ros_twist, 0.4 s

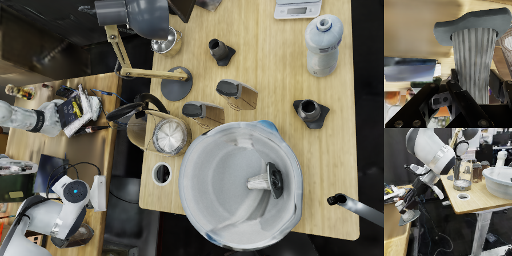R 605 456 75, 17 72 -67, -96 27 5, 44. Camera 295 -407 869, 36 30 -88, -39 -82 -43

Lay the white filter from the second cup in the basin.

twist: {linear: {x: -0.052, y: -0.126, z: 0.058}, angular: {x: -0.32, y: 0.18, z: -0.07}}
gripper: {position: 0.027}
